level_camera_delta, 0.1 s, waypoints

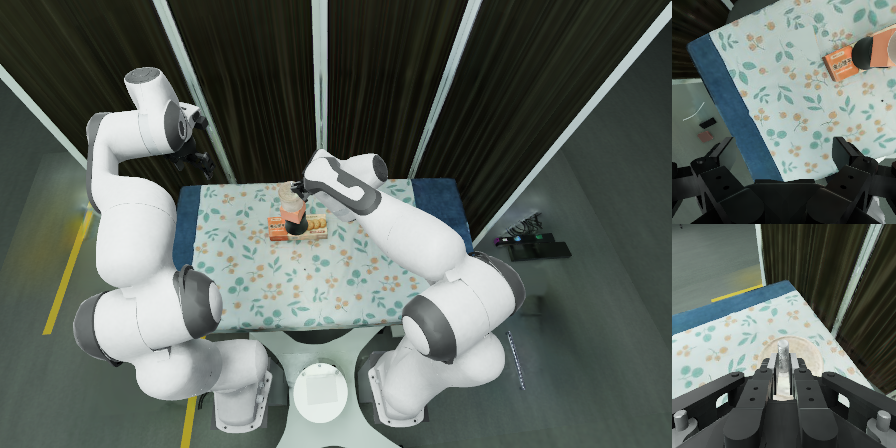R -103 904 618, -69 67 28, 38 1 92, 10. L -390 820 611, 0 100 0, 95 0 -33, 85. Camera 1238, 2 88 48, 100 -2 0

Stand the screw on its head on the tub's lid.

R494500507502503501490 L500500500501500499500
